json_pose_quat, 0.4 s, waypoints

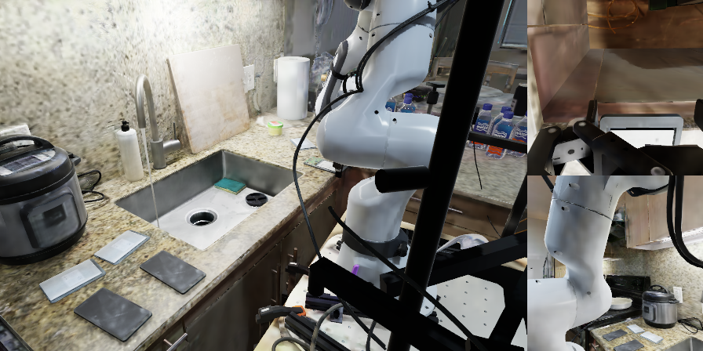R 189 -474 -1, -1 2 -100, 13 99 2, 89. Camera -89 639 577, 42 -78 -47, -88 -48 0
{"arm": {"position": [0.189, -0.474, -0.001], "rotation": [0.003, -0.065, -0.998, -0.008], "gripper": 0.089}}

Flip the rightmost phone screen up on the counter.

{"arm": {"position": [0.189, -0.478, -0.004], "rotation": [0.001, -0.067, -0.998, 0.000], "gripper": 0.088}}
